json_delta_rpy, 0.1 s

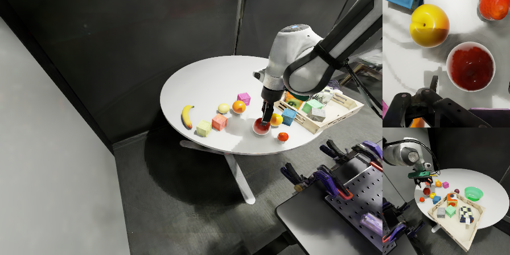R 490 61 85, 0 -2 -100, -71 70 -1, 88. Camera 162 530 574, 64 -25 -73, -43 -90 -8

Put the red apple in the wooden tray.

{"arm": {"position": {"x": 0.0, "y": 0.6, "z": -7.6}, "rotation": {"roll": 0.2, "pitch": 0.1, "yaw": -0.2}}}
